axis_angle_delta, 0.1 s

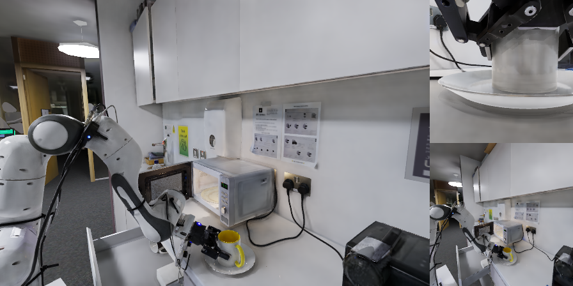R 531 -344 47, 50 -76 -42, -84 -55 -1, 82. Camera -57 -754 548, 77 62 -14, 63 -78 -1

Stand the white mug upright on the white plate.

position: 0.6 -0.1 -0.2; rotation: -0.53 -0.44 0.72 0.5; gripper: 4.1
